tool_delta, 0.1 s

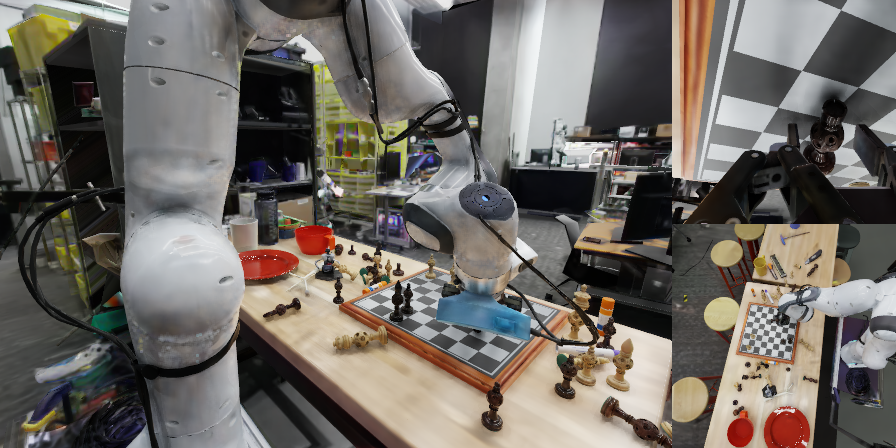R 296 354 607, 28 82 50, -88 0 48, 45. Camera 391, 0 24 97, 100 0 0

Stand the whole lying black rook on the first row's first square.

R500499498500500501501
